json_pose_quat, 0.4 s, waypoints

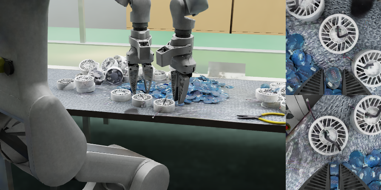R 593 -12 23, 7 8 -99, 30 95 10, 19. L 568 153 20, 0 -1 -100, -80 61 0, 40. Camera -469 -793 515, 70 63 -34, 67 -74 0
{"right": {"position": [0.593, -0.012, 0.023], "rotation": [0.030, 0.151, 0.987, 0.047], "gripper": 0.019}, "left": {"position": [0.568, 0.153, 0.020], "rotation": [0.002, 0.444, -0.896, 0.002], "gripper": 0.040}}

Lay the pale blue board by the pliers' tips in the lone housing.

{"right": {"position": [0.593, -0.013, 0.016], "rotation": [0.031, 0.149, 0.987, 0.045]}, "left": {"position": [0.568, 0.155, 0.013], "rotation": [0.000, 0.441, -0.898, 0.001]}}
